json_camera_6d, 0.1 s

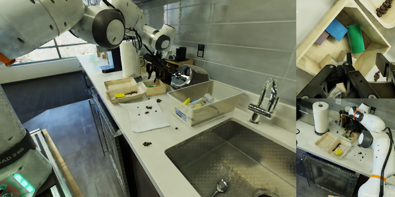R 28 -131 991, -27 78 57, -80 -51 31, 45. Camera 593, -6 -89 -46
{"arm": {"position": [0.028, -0.131, 0.991], "rotation": [-0.529, 0.371, -0.763, -0.803, -0.509, 0.310], "gripper": 0.045}}

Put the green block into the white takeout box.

{"arm": {"position": [0.029, -0.131, 0.989], "rotation": [-0.517, 0.360, -0.776, -0.817, -0.477, 0.323], "gripper": 0.045}}
